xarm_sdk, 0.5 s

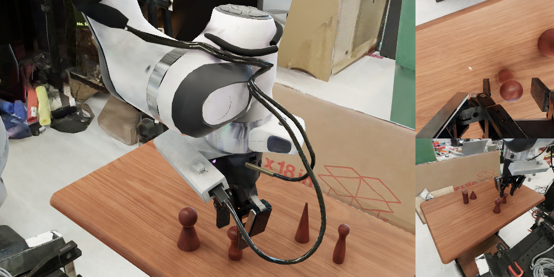R 525 -34 55, -1 1 -100, 25 97 0, 52. Camera 74 -412 580, 62 59 -52, 69 -72 0
arm.set_servo_cartesian([525.4, -34.3, 55.5, 179.8, -0.6, 165.5])
arm.set_gripper_position(503)

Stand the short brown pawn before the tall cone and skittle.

arm.set_servo_cartesian([533.6, -33.9, 44.3, 179.7, 0.1, 165.1])
arm.set_gripper_position(112)
